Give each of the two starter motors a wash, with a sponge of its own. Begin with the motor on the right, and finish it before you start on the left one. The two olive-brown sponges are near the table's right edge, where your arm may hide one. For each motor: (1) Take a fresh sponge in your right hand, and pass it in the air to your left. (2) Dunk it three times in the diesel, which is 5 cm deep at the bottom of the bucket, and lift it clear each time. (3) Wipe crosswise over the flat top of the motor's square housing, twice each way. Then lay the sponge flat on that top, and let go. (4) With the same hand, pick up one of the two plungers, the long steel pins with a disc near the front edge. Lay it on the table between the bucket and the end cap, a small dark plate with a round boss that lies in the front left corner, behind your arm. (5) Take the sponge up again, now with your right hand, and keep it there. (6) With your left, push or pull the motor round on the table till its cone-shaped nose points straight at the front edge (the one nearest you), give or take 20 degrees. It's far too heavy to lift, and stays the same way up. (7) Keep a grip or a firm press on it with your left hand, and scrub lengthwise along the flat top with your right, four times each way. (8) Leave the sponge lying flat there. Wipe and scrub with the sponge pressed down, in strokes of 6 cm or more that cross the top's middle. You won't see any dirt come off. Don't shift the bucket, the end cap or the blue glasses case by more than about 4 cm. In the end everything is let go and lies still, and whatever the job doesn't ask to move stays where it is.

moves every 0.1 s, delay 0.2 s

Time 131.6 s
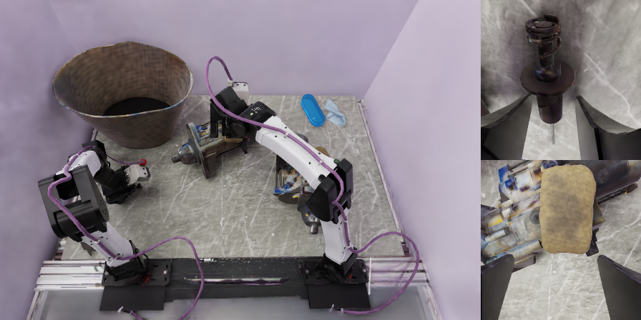C559 R499688388486572568599511509088 L406736354521597511539502408047

R504499506503504499500
R503499505502503499500
R502499503
R501500502
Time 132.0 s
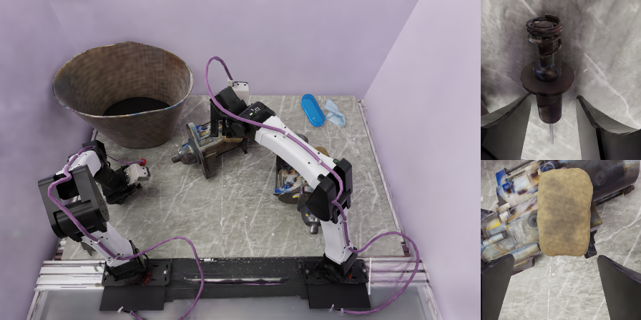C559 R499688389488571569599510508088 L406736354521597511540501408047

hold
hold
hold
hold
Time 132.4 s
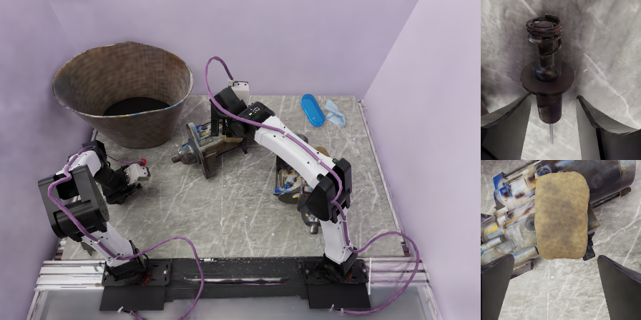C559 R500688389489571570599509506088 L406736354521597511540501408047

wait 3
R501501504 L499496500
R501502509 L498493499
R503506519500501500500 L496485499
R504510527 L493476499
R504515526 L492464500502501500500
R501519521 L492456499503501499500
R498518510499497500500 L504445502507501495521
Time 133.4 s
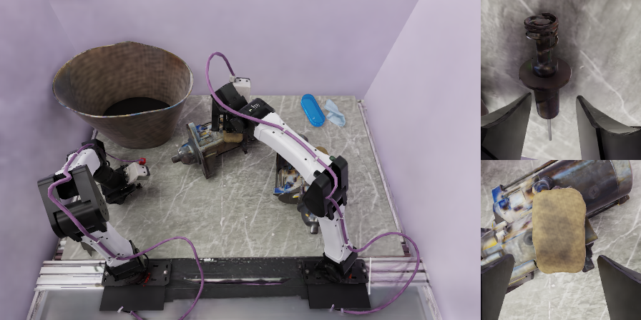C559 R501689395491570571599510503088 L406734354522597509540499408047

R494517504499496500500 L518438505510500490521
R494516501498496500500 L539433512514501483534
R496517499498496499500 L554431516517500477520
R497515498497496499500 L568436521519500474516
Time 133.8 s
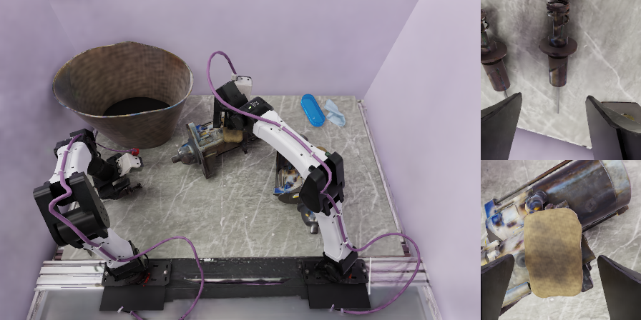C559 R501693400492569572599510501088 L405720356524596514541503409069

R498514497497496499500 L579441525520500471500
R499511496497496499500 L585457529520499470500
R499510496497496499500 L587468534521498470500
R499511496497496498500 L576490537518498475500
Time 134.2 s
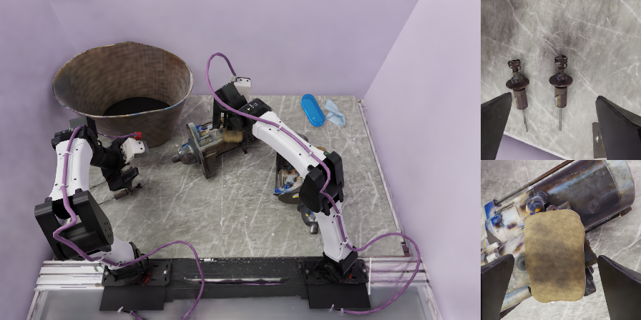C559 R500694401492569572599511501088 L425702361545584529541510409087

R499510496497496498500 L565507537515498480500
R500508496497497499500 L540505532512497486500
R500506497498498499500 L521498526510497491500
R500503499 L509490520509497493500
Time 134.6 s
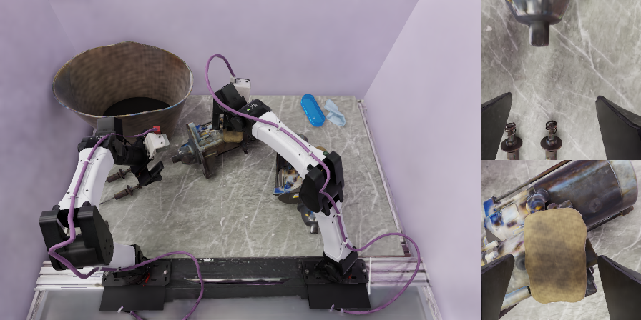C559 R500696400491570571599510504088 L445704367558572537543511411087

L506491514507499495500
L506493509505501495500
L506494506504501496500
L505496504504502497500
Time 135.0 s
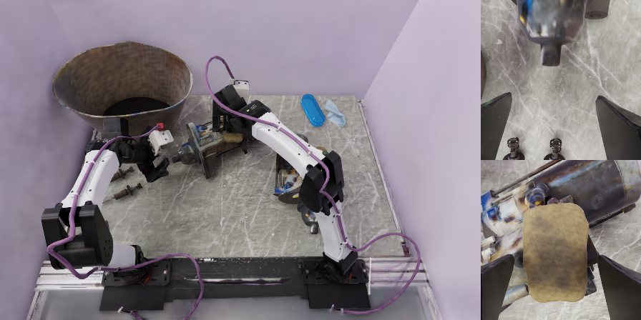C559 R500697399490571570599509505088 L445703371559569543547514413088

L504498503502501498500
L502499501
hold
hold
